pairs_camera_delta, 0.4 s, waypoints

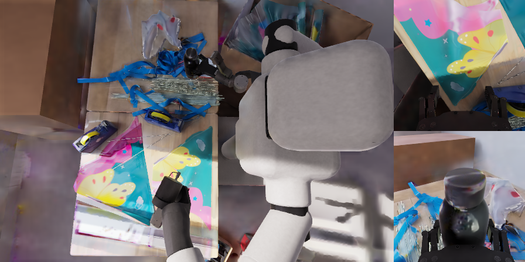R -21 -332 951, -85 -48 23, 52 -84 14, 67. L -83 219 812, 0 17 99, -90 -44 7, 72. Camera 1126, 0 -17 -99

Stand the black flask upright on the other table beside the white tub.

R: position x=+45 y=-88 z=+24 rotation rx=-0.1 ry=+3.9 rz=+26.3 grip=-41 | L: position x=+0 y=+0 z=+0 rotation rx=-0.1 ry=+0.0 rz=+0.1 grip=+1
